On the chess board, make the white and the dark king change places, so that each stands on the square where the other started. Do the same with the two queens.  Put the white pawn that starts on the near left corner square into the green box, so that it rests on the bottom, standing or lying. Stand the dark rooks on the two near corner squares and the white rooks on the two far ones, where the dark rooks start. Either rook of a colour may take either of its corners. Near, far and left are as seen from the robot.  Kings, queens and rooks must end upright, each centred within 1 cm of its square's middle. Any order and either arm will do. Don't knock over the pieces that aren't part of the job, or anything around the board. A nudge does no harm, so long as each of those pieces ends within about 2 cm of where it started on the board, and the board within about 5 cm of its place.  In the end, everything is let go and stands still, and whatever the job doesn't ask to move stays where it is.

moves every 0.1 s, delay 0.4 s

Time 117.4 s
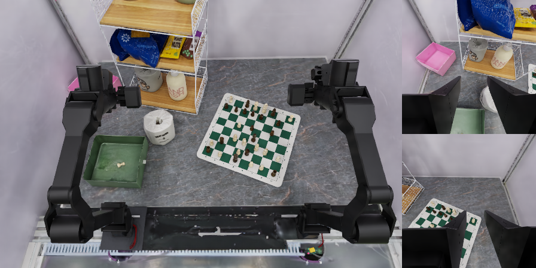C560 R579663389501564577600498501027 L427665390499565576600500502039

hold
hold
hold
hold
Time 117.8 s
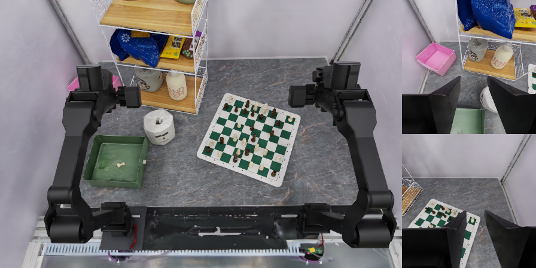C560 R579662388502563578600498500027 L427665390499565576600500502039

hold
hold
hold
hold
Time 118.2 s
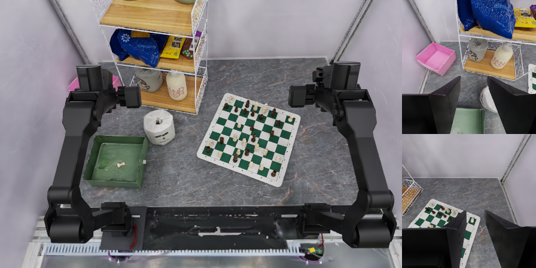C560 R579662388502563578600498499027 L427665390499565576600500502039

hold
hold
hold
hold
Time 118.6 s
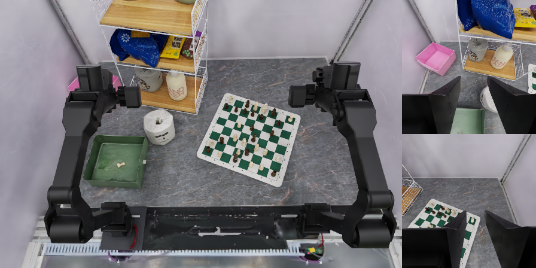C560 R579662388502563578600498499027 L427665390499565576600500502039

done
